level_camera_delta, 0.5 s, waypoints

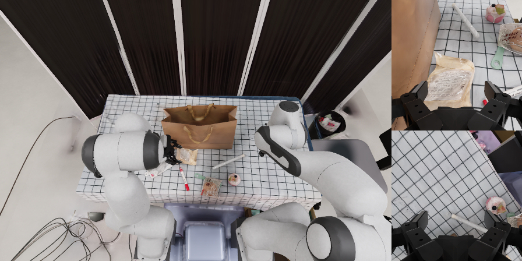R 340 943 440, 2 100 -6, -64 -3 -76, 85. L -100 1107 483, 73 69 1, 3 -1 -100, 85. Camera 1182, -1 86 50, 100 1 0

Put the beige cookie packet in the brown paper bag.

R500500500500500500501 L508541505501501504499
